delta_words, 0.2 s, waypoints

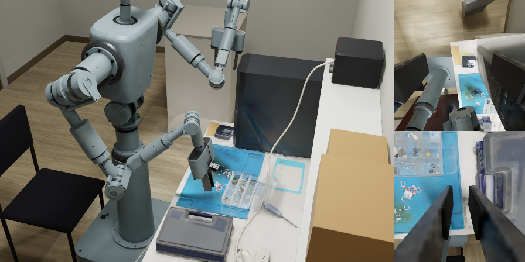R 47 1193 1368, 21 97 -8, -35 0 -94, 20. L 139 1003 2034, -3 100 -1, 93 3 -37, 88. Camera 1315, 0 56 83, 100 0 0

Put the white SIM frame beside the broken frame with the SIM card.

R right 23 down 14 away 56 tipleft 1 close 1 L right 0 close 1
